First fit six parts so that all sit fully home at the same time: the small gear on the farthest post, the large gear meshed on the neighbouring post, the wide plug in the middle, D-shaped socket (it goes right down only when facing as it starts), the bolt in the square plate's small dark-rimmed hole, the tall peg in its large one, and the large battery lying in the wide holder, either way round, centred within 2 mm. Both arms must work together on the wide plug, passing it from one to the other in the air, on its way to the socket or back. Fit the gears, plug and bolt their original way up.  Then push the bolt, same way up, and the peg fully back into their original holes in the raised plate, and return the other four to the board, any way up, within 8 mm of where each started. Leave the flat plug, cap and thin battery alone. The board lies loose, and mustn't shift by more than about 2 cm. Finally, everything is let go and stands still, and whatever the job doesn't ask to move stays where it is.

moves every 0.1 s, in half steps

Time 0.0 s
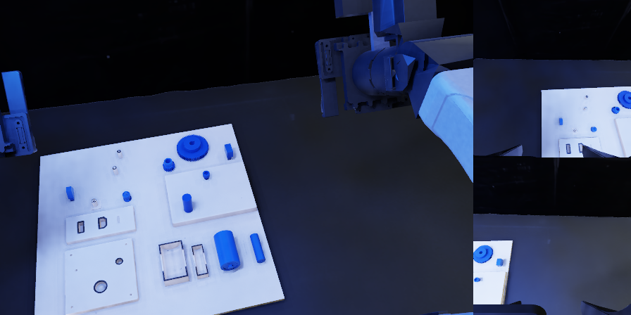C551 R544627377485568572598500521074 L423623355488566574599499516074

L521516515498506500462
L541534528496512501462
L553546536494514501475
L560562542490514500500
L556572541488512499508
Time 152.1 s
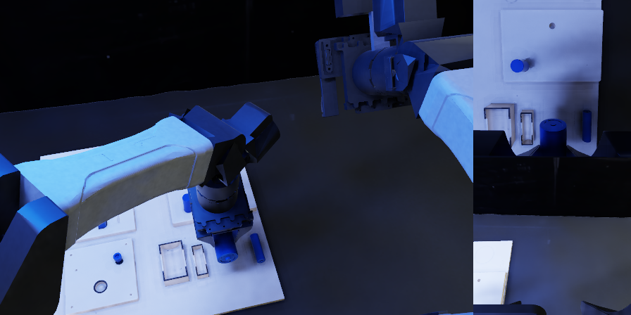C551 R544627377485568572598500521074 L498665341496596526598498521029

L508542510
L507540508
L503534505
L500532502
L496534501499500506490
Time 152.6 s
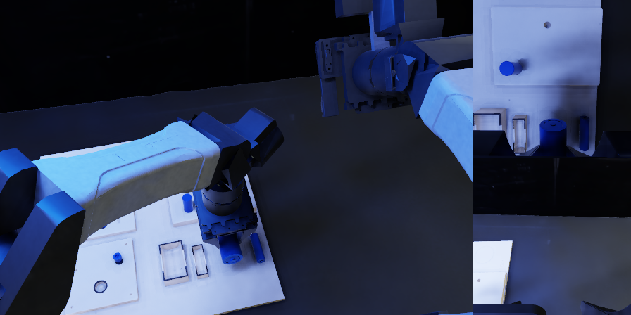C551 R544627377485568572598500521074 L499668342497596526598497522029

L496532499499500506490
L494532499496500507490
L496530499497500505490
L496530501497500505490
L496530501497500505490
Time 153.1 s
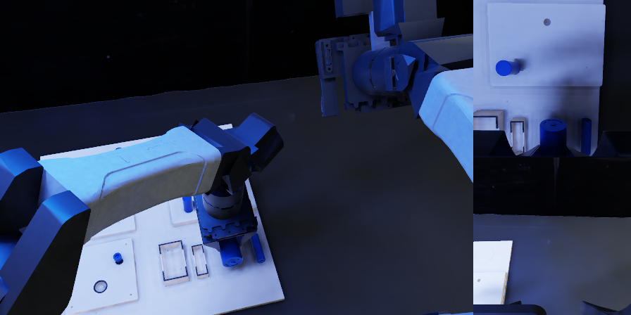C551 R544627377485568572598500521074 L499671342497596527598497522029

L496526501497500505490
L494524499497500505490
L494522499496500507490
L492522498496500507490
L494518499497500505490
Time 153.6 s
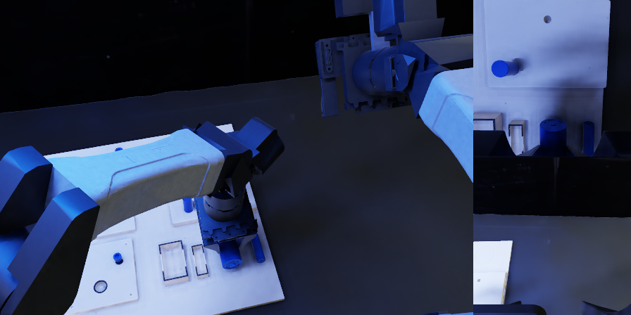C551 R544627377485568572598500521074 L499673342496596526598499522029

L496508499
hold
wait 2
L500496500500500500515
L500494500500500500515
L500480500500500500515
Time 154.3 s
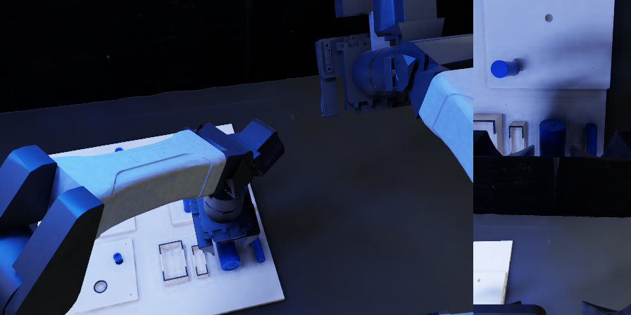C551 R544627377485568572598500521074 L499674342494597525598500522044

L500468500
L500452498
L502436500
L493430503
L483426502505502497500
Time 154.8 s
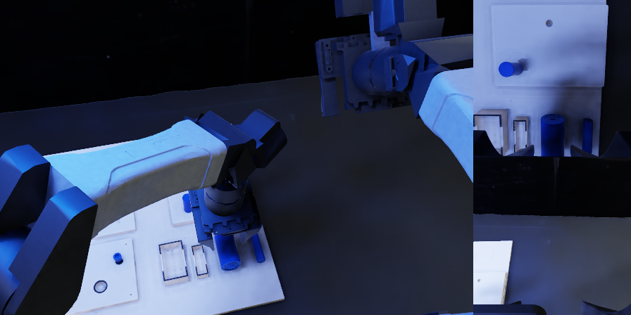C551 R544627377485568572598500521074 L499670342493597525598501522044

L460438497511510498500
L443448498515518497500
L419466496519524498500
L410482500521530498500
L425488506521530498500
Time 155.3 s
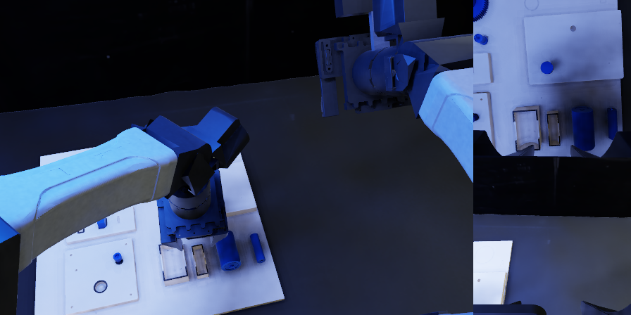C551 R544627377485568572598500521074 L485664338496595530599500513044

L431486513525532497500
L433484516530534494500
L437484515528532494500
L433482514528534494500
L437482517528538494500
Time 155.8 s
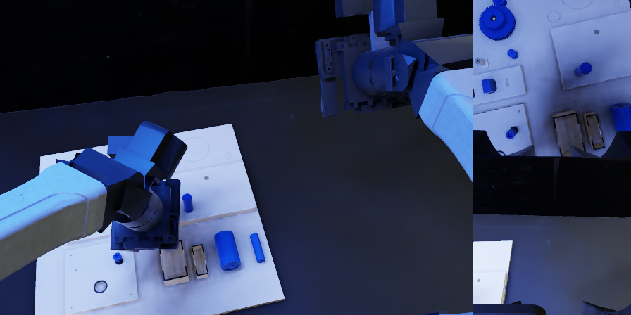C551 R544627377485568572598500521074 L469665337501591542600500498044

L442486512526536495500
L441490509526538495500
L448494511524538495500
L463496510519532496500
L483506511515526497500
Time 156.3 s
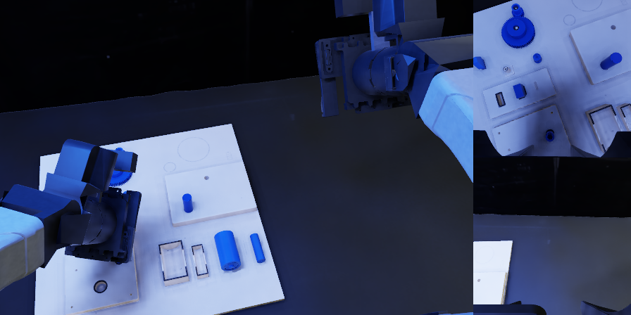C551 R544627377485568572598500521074 L455666337507586550599501484044

L497514512513522495500
L500520510511518494500
L498514510511514494500
L503506515511510494500
L507504516511508494500
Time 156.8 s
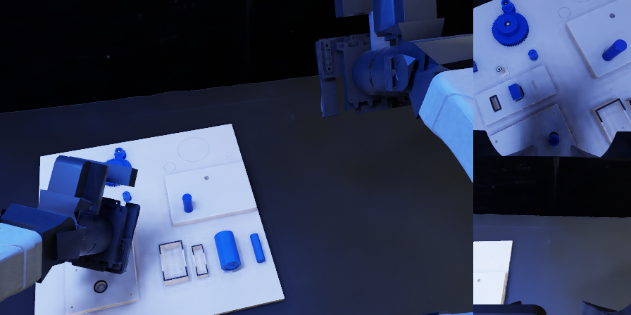C551 R544627377485568572598500521074 L454672337511585552597501477044

L507504514509506496500
L506508510507506495500
L507510508505504497500
L505512505503504497500
L505510505503504497500
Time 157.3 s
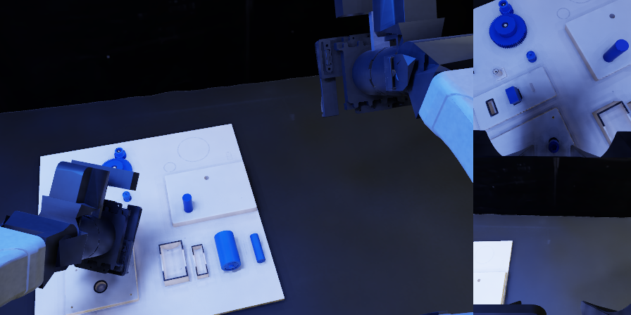C551 R544627377485568572598500521074 L454674337512584553597501476044

L505504505503504497500
L505500505503504497500
L505498505503504497500
L505498503503504497500
L503498503
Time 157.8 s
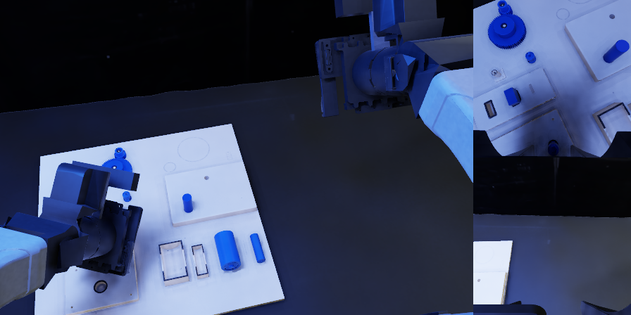C551 R544627377485568572598500521074 L454675338513583554597501476044

L504498501
hold
hold
hold
hold
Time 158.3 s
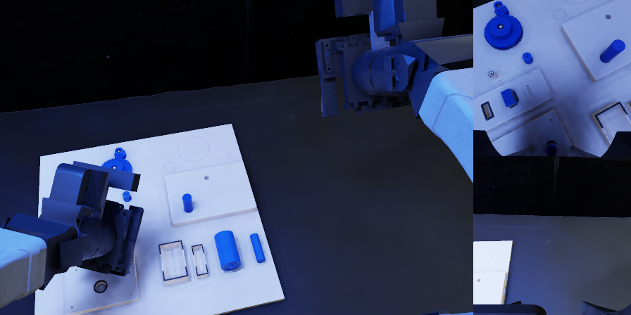C551 R544627377485568572598500521074 L455675338514583554597500474044

hold
L498498502500500500460
L498498502500500500460
L500498502500500500469
L502498500500500500490
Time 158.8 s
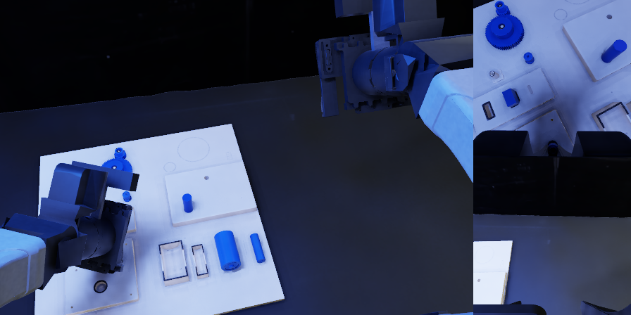C551 R544627377485568572598500521074 L454675338514583554597500475010

L502498500500500500490
L502498500500500500490
L500490500
L500484498
L500476498
L502470498
L500468500
L500468500
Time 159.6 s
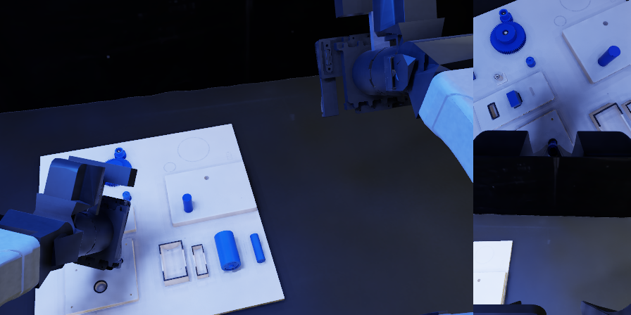C551 R544627377485568572598500521074 L454671338514582555597500475010

L507440506496500501490
L515412514493502503490
L531414534491504504490
L544438543487506505490
L540480531478504507490
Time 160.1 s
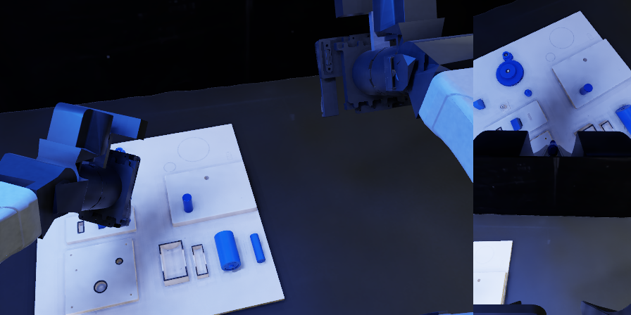C551 R544627377485568572598500521074 L461655347518581556595500470010

L537508527473504510490
L539510535475504511490
L542508542479504510490
L544506549482504508490
L546504549482504508490
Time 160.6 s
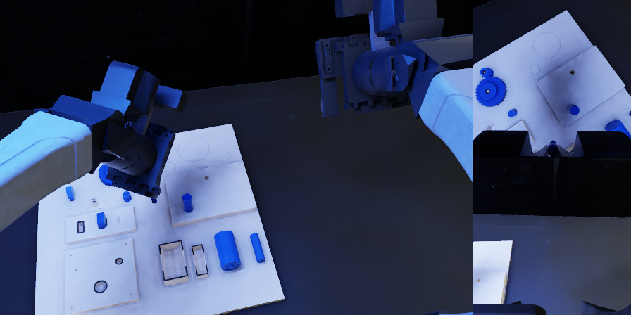C551 R544627377485568572598500521074 L469655356518587546594500465010

L545506547484504509490
L547508547482504508490
L547510545480504508490
L543510544479504510490
L544520543479506510490
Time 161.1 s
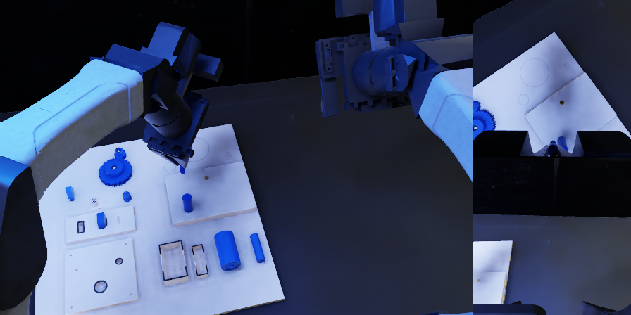C551 R544627377485568572598500521074 L480654371517590540592500461010

L541528536479506510490
L537532529479506510490
L524546513481506510490
L513552499484504509490
L506552491486504507490
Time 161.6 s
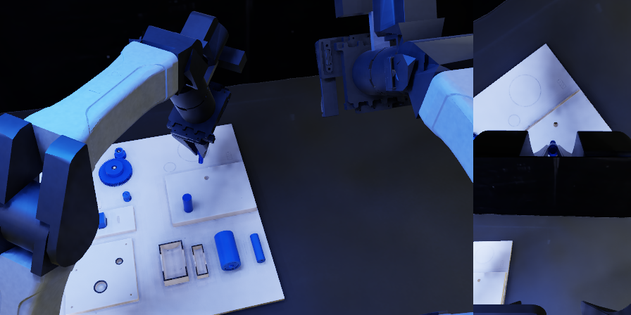C551 R544627377485568572598500521074 L487658379516593534591500458010

L507548495489504506490
L509542498491504504490
L510538500493502503490
L512534503
L513530505
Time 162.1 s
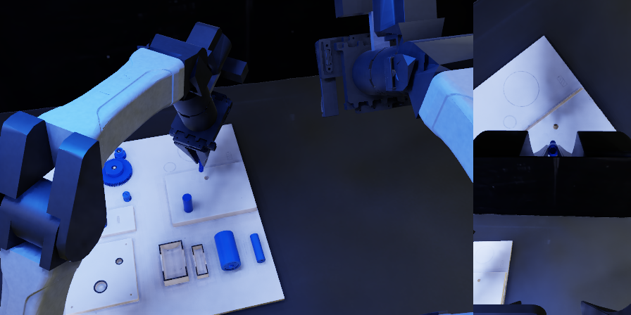C551 R544627377485568572598500521074 L487664379514595530590500457010

L513530505
L511532505
L510532502
L508532500
L507530497
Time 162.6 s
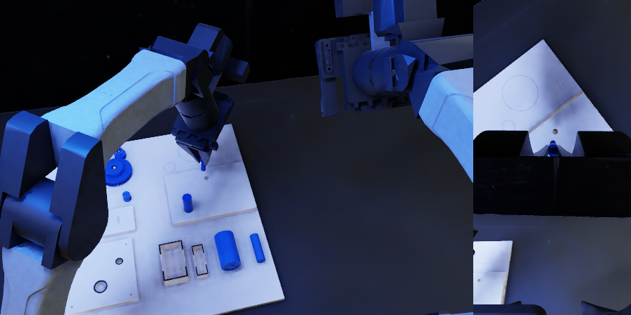C551 R544627377485568572598500521074 L488665380515594531590500457010

L505530495495502503490
L505530495493502503490
L505528495495502503490
L505528495495502503490
L505524495
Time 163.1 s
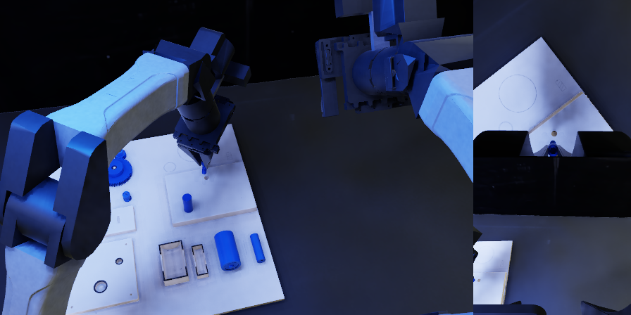C551 R544627377485568572598500521074 L488667379514595529590500457010

L503516497
L500508500
hold
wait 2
L497502503
L495508503498498502490
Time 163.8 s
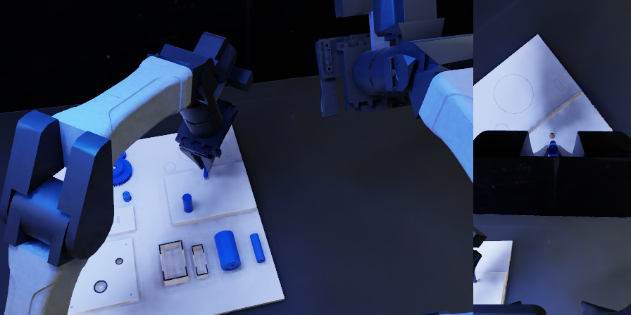C551 R544627377485568572598500521074 L489669379514595528590500456010

L495510503
L495512503
L497506503
L499502506
L499504504
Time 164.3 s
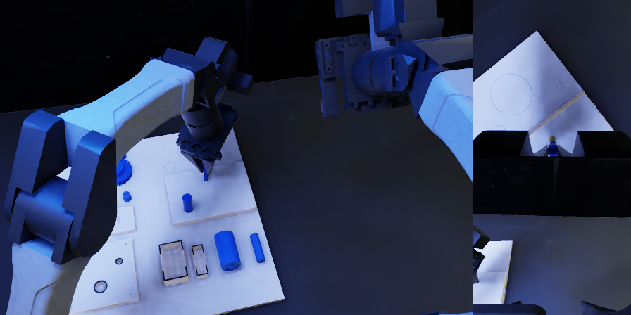C551 R544627377485568572598500521074 L489671379513595527590500456010

L497506503498500500490
L497506503
L499504504
L501504504
L502504502
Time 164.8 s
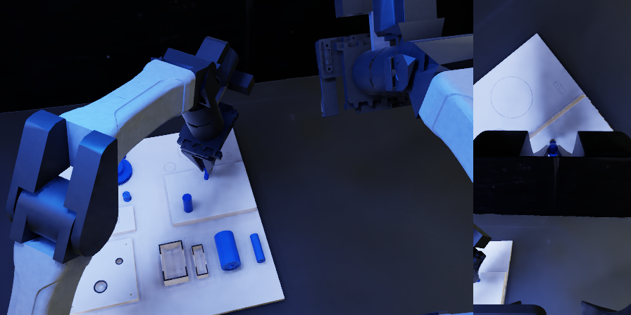C551 R544627377485568572598500521074 L489672380513595528590500456010

L502504500
L500502500
hold
hold
hold
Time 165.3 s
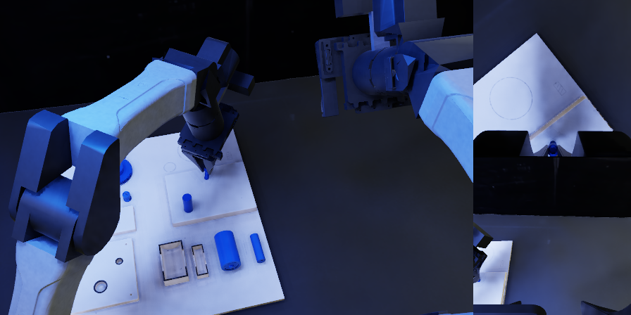C551 R544627377485568572598500521074 L489672380513595527590500456010

hold
hold
hold
hold
hold
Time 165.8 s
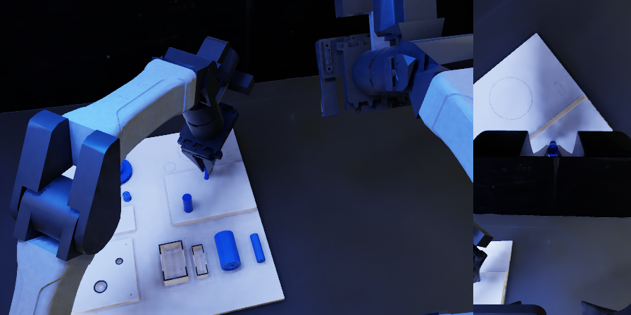C551 R544627377485568572598500521074 L489672380513596526590500456010

hold
L500498498513500497490
L501498496522500493490
L501498494531500489490
L499498496534498487490
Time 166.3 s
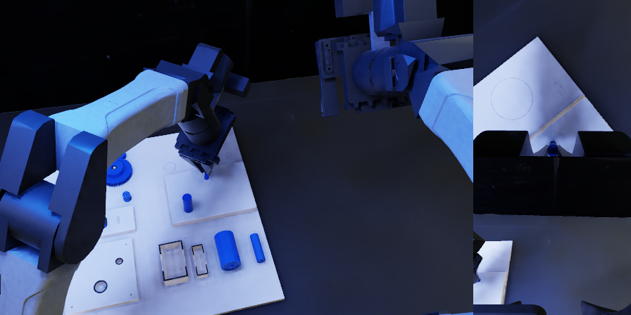C551 R544627377485568572598500521074 L489672380517593534590500456010

L497498495536498485490
L497498495536498485490
L497498497525498491490
L498496500515498495490
L498494500509498498490
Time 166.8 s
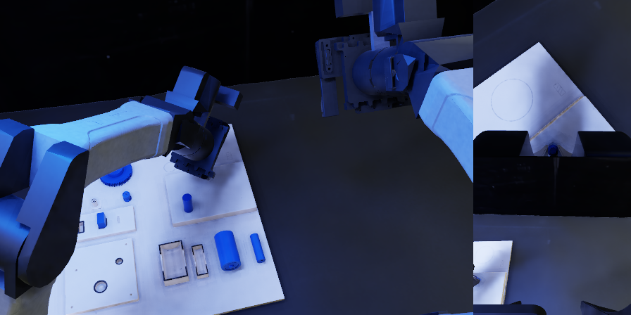C551 R544627377485568572598500521074 L489675379524584548590500456010

L498498500506498499490
L498498500506498499490
L498498500506498499490
L498498500506498499490
hold
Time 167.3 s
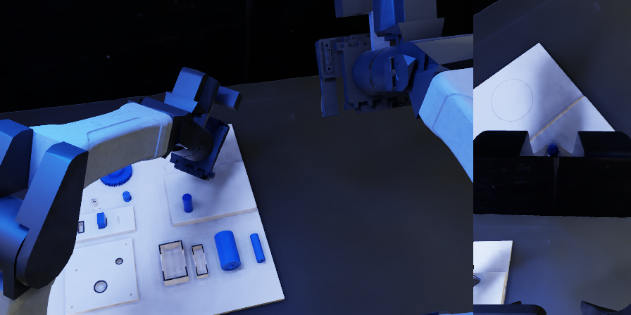C551 R544627377485568572598500521074 L489675379524584549590500456010

L498496500502500500540
L500494500500500500540
L500480500500500500537
L500464498500500500516
L500448498
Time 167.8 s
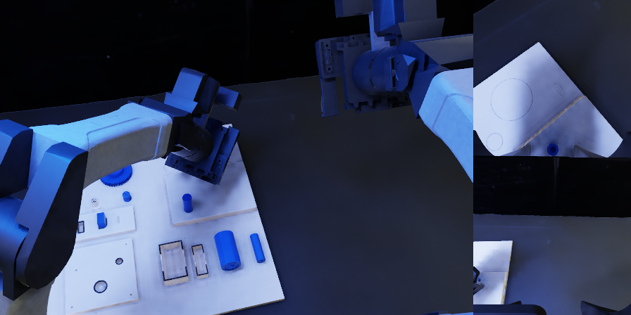C551 R544627377485568572598500521074 L488675379524584548590500456052

L500430500
L493418505502498498500
L483412504504494499500
L454426504506488499500
L426442508506482499500
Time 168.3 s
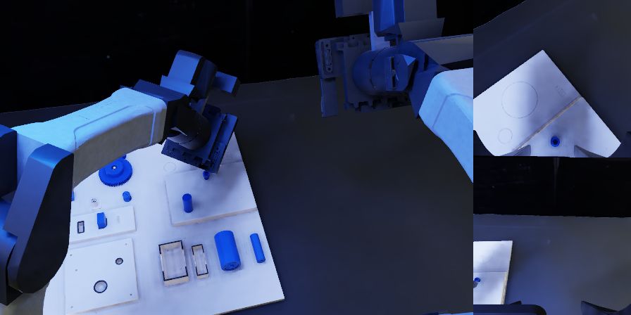C551 R544627377485568572598500521074 L486666380524584549590500457052

L405458512506476499500
L396476508506474499500
L400484506506474499500
L435480506508482500500
L439472515513482499500
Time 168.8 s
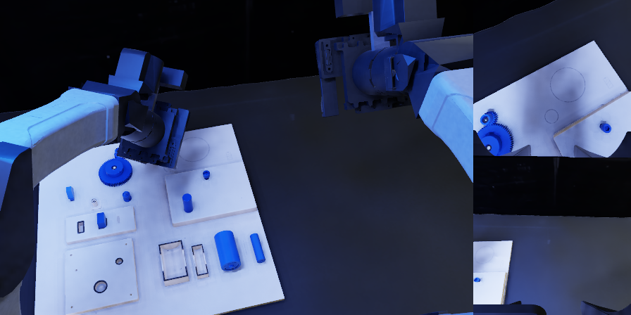C551 R544627377485568572598500521074 L468667380516584551596499472052

L432468520517480498500
L418468521517476498500
L430468519515480499500
L430474521515480499500
L434478520515482499500
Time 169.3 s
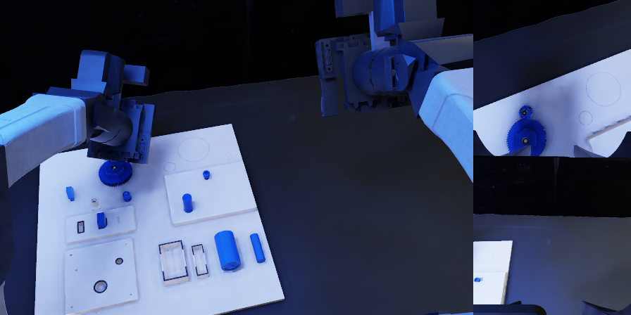C551 R544627377485568572598500521074 L455667383510582556599499483052

L442480514513484499500
L452492514510486500500
L468500513510490500500
L481506512510494500500
L483510511508494500500
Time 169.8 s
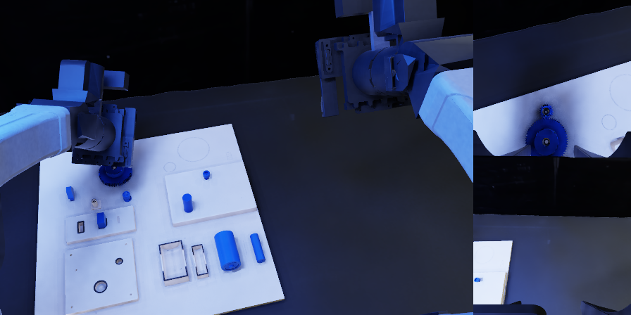C551 R544627377485568572598500521074 L448671383506581559599499490052

L488504510508496500500
L490504510506496499500
L492508508506496501500
L494512507
L495516505
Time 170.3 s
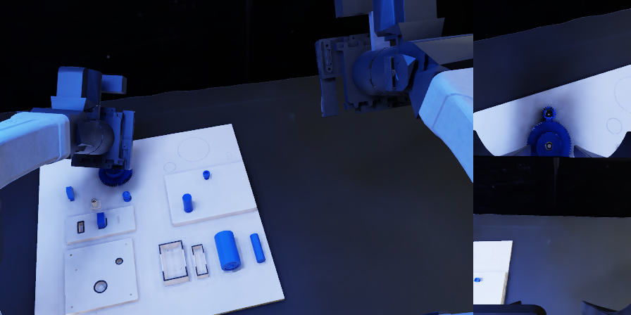C551 R544627377485568572598500521074 L447673384506579561600499491052

L495518503
L495516503
L495512503
L495508503
L495504503
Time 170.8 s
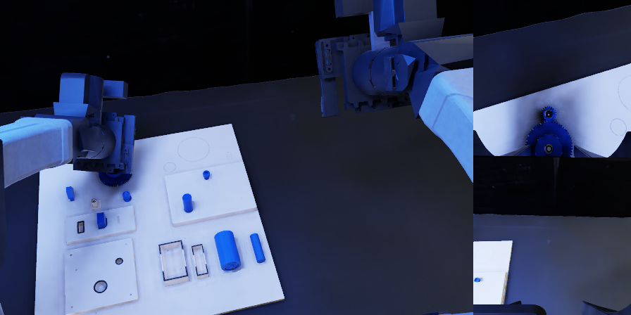C551 R544627377485568572598500521074 L447675384506579562600499491052

L493502503
L493502503
L494502501
L494502501
L496500501
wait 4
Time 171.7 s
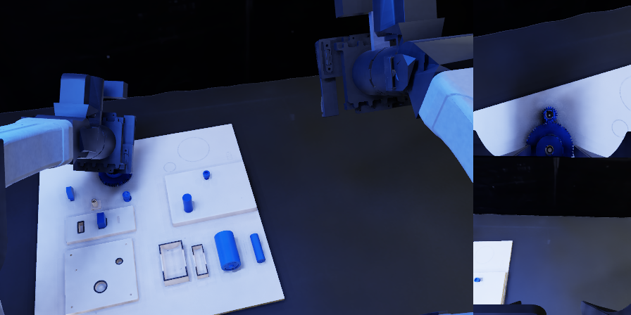C551 R544627377485568572598500521074 L446675385505579562600500492052

L498498502500500500460
L498498500500500500460
L500498500500500500461
L504500499498502498471
L504500499498502498471
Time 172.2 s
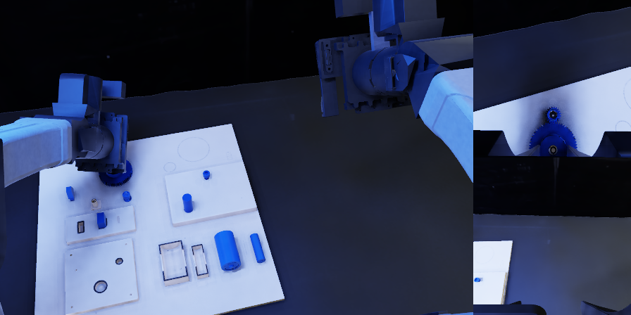C551 R544627377485568572598500521074 L445675385504578562600500493030

L504500499500502500471
L506492499
L506484499
L504476499
L502468498
L502462500
L502456500
L502450500
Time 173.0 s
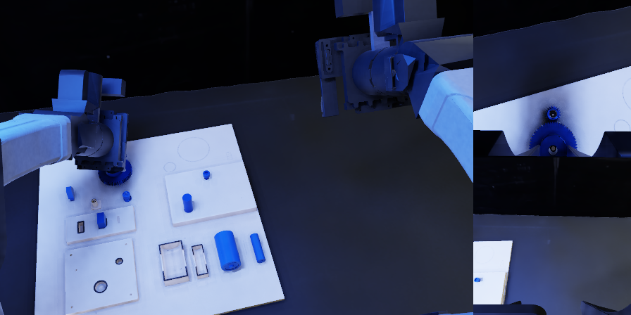C551 R544627377485568572598500521074 L445674385504580560600500493030

L502446500
L504442501
L504440499
L510432502
L518428504504504499490
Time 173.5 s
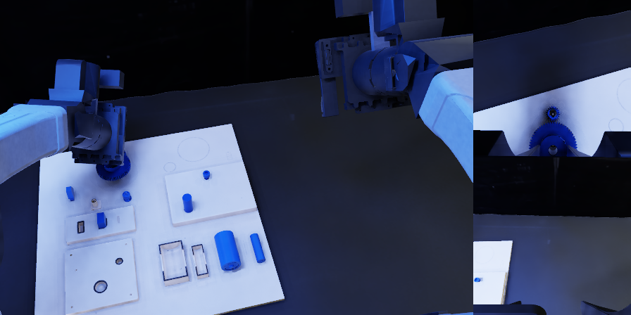C551 R544627377485568572598500521074 L446670385504580560600500493030

L534432512506508499490
L550440515506510499490
L569456520504514499490
L580470526502516498490
L576486527500516500490
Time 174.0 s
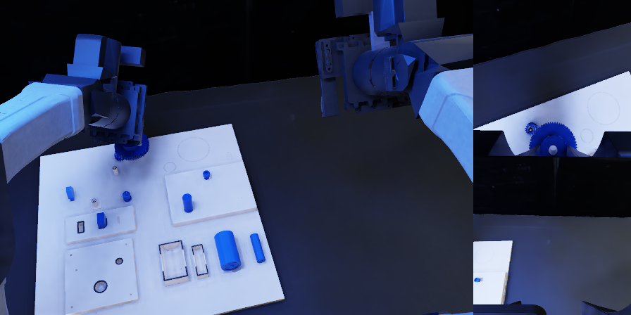C551 R544627377485568572598500521074 L457661390510577563599500484030

L576502525498516502490
L577506521496516501490
L575500523496516501490
L576502525498518500490
L574506525500516500490
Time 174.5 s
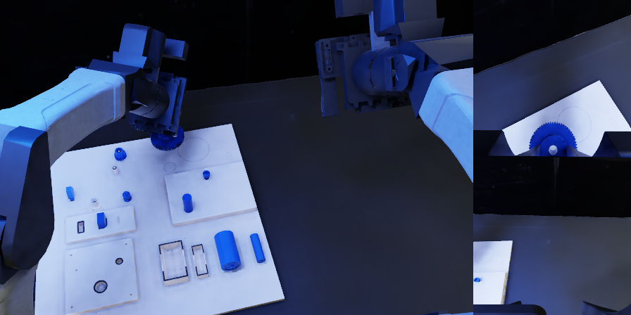C551 R544627377485568572598500521074 L470663396516578560597500475030

L564512518498514500490
L547526510498512502490
L532532505498510502490
L520532502500506502490
L517528508502506500490
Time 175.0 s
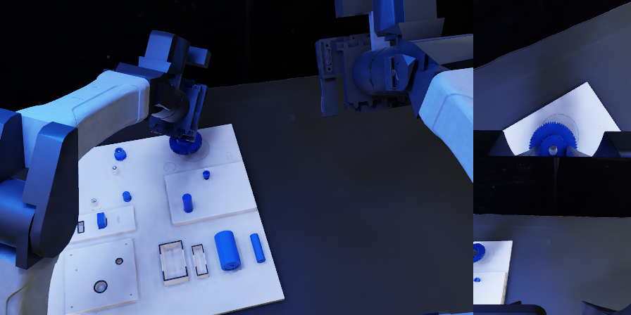C551 R544627377485568572598500521074 L478669398519580557595500470030

L518522510504506499490
L519520508504506499490
L515514505504506499490
L514516501502506500490
L513520499
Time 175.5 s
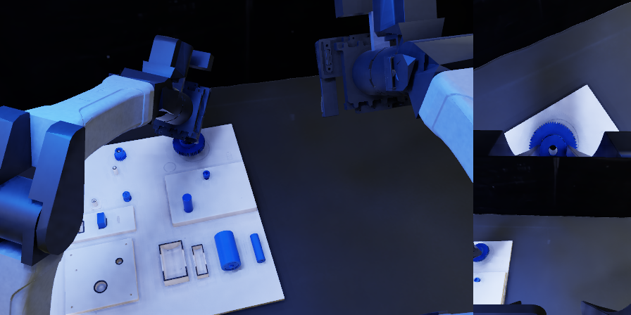C551 R544627377485568572598500521074 L480672399519579558595500469030

L511518498
L511518498
L509518498
L509516498
L509516498
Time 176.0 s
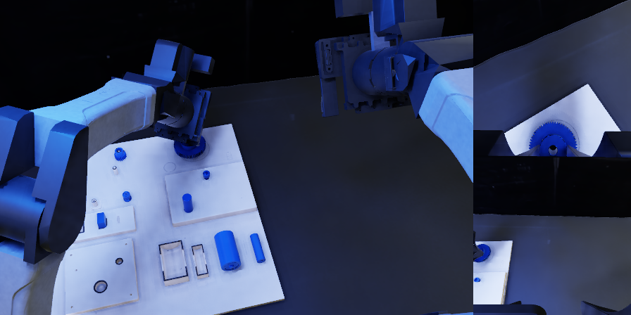C551 R544627377485568572598500521074 L480674399519579558595500469030

L509514498
L509510498
L509508498
L509508496
L509508496
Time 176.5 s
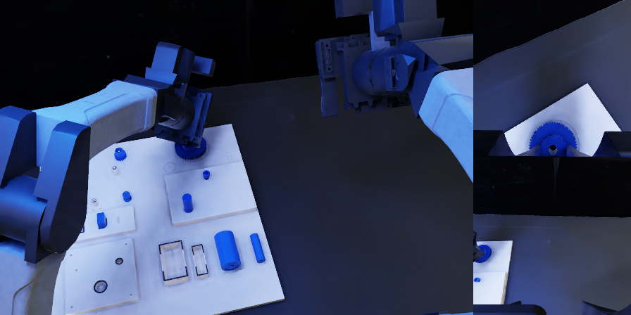C551 R544627377485568572598500521074 L480675399520579558595500468030

L507506497
hold
hold
hold
hold
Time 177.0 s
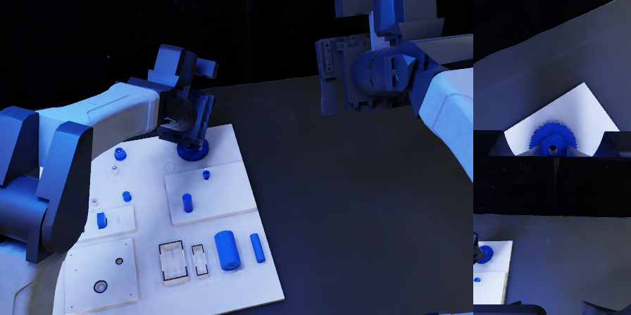C551 R544627377485568572598500521074 L481675399520579558594500467030

hold
L498496500500500500521
L500494500500500500521
L500480500500500500520
L500468500
L500452500
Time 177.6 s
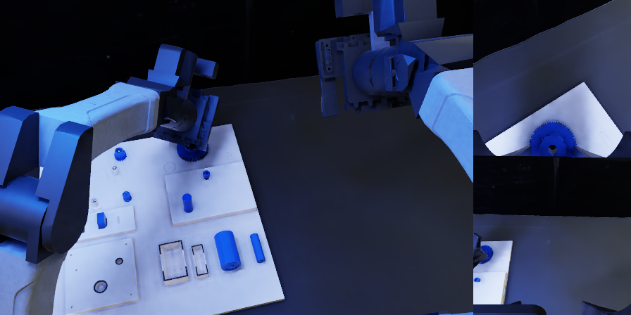C551 R544627377485568572598500521074 L481675399521579558594500467051

L500436500
L491424502502498500500
L480420500502494500500
L461430493502490500500
L445436490502488500500
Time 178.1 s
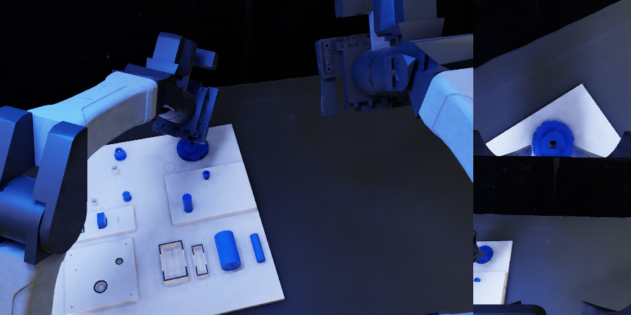C551 R544627377485568572598500521074 L481671399520580557594500467050

L418444492504482499500
L400458488502478498500
L403472485502478500500
L408474490504478499500
L413470493507478497500
